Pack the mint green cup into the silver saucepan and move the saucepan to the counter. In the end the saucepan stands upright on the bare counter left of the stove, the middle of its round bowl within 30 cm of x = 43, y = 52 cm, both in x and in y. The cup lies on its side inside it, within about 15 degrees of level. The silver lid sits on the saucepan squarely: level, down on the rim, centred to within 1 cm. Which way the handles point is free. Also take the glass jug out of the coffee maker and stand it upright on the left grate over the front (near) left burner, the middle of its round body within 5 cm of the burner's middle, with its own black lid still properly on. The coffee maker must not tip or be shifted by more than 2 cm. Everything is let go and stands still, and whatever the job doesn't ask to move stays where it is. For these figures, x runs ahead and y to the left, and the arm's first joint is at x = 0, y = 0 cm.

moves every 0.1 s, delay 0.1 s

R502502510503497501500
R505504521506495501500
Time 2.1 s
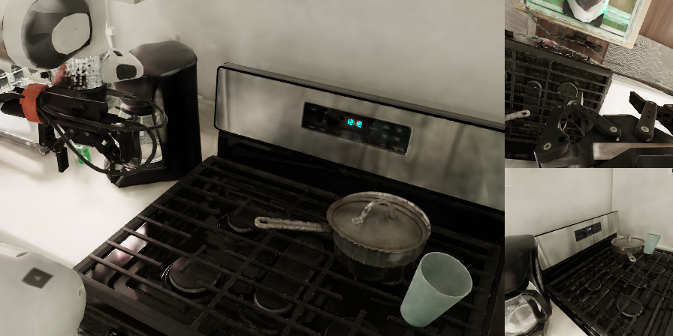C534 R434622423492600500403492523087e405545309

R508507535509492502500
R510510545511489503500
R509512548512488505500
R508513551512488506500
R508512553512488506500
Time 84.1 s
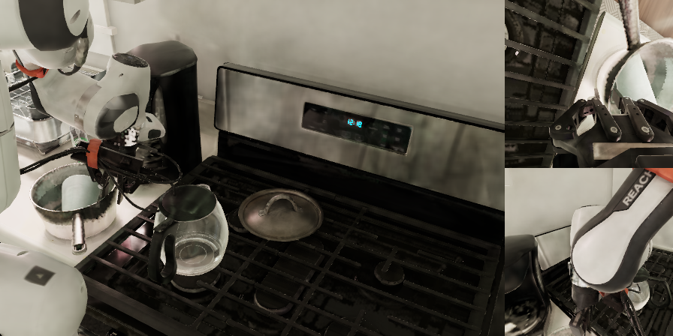C534 R420677484475597505405474518033e428538390

R502491499
R505482498
R511465498
R516450497
R526441499499504501500
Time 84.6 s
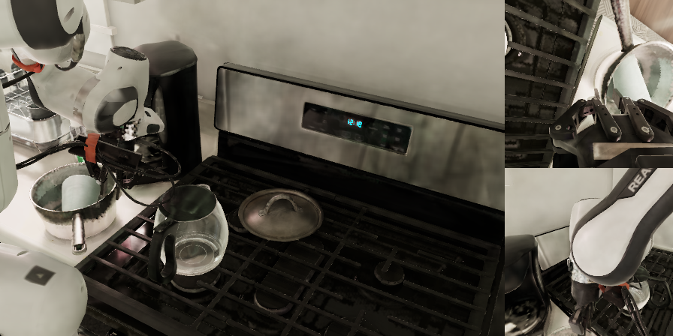C534 R420672483475597505405474518033e428537387

R534438502497508501500
R545446506494514502500
R553455511491519503500
R553467514490520504500
R550476517490520504500
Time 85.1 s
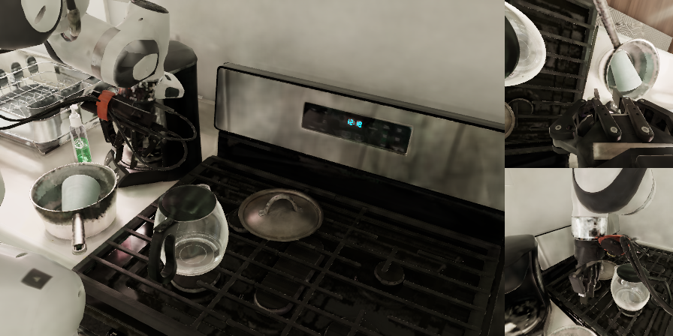C534 R434651483474597502409475533033e427533377

R542485518491517504500
R540490519491516504500
R542493520491517504500
R541495519492515504500
R545499517492515504538
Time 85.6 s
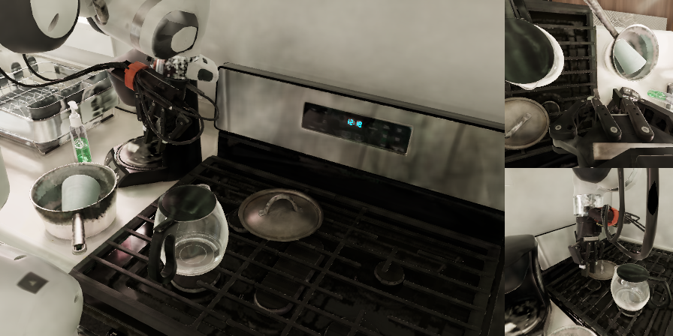C534 R449641485471596499421477556033e431534380

R548503515492515504538
R550506514491516504535
R552511512492515504526
R553515511492514504518
R553519510493513503509
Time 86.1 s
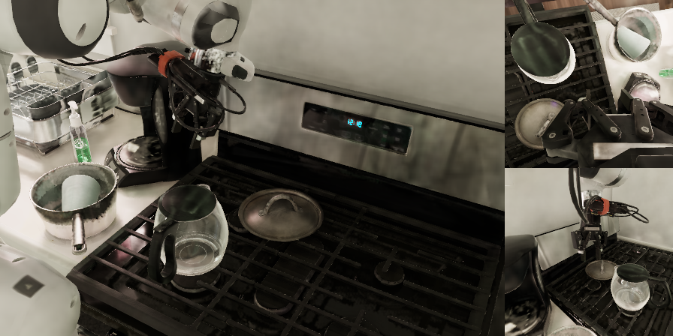C534 R466640485467594496435480573065e438538386

R542518510494510503500
R541519509494510503500
R542520508494510503500
R547521507494511503500
R541519507495509503500
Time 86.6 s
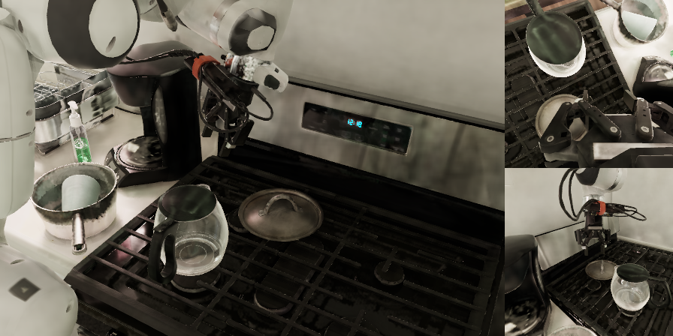C534 R481644484464593493447485584070e445543392

R543521507495510503500
R544521507495511503500
R548522507495512503500
R540520508496509503500
R542521508496509504500
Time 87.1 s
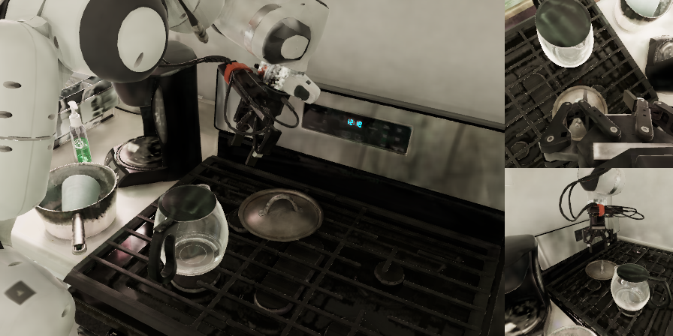C534 R496648482462592492459491591070e452549397

R543522508495510504500
R546523508495512504500
R540522509497510504500
R537521509498509504500
R531520510498508504500
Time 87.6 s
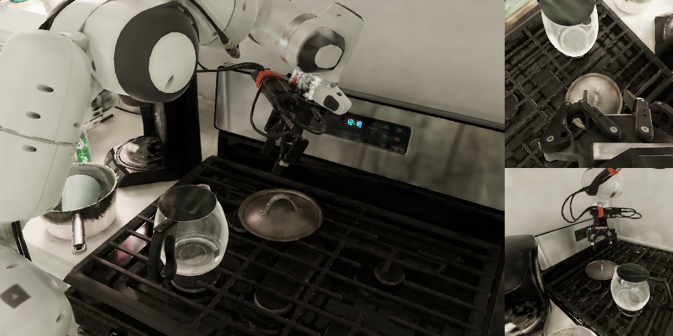C534 R511653480460591490471497596070e460557401

R528517511499507504500
R524516512499506504500
R521515512500505504500
R517515512501505504500
R515514511501504503500
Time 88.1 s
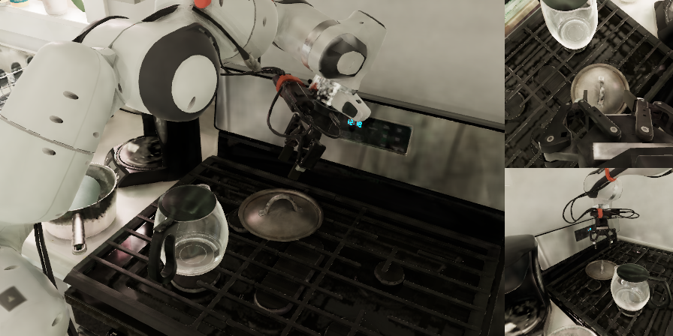C534 R519655480458590490479501598070e466564404

R513514510501504503500
R513513509501503503500
R512513509501503503500
R511513509502503503500
R508512509502502503500
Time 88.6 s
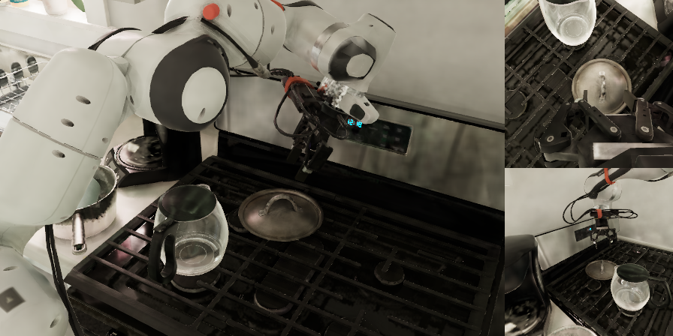C534 R523657480457590489482503598070e469568405

R505512509503502503500
R503511509503501503500
R503510509503501503500
R503510509503501503500
R503510507502501503500
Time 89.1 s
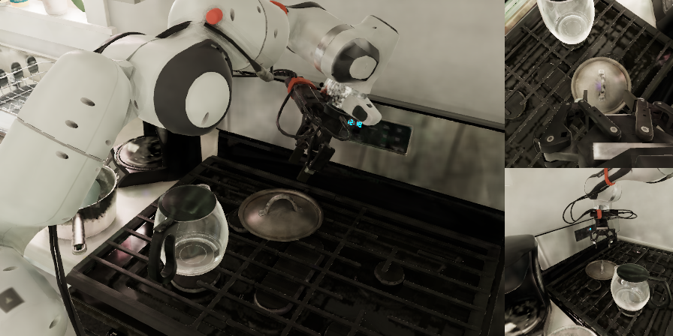C534 R524657481456589491484502599070e470570406

R503508504
R502504502
hold
R500497501
R499496500
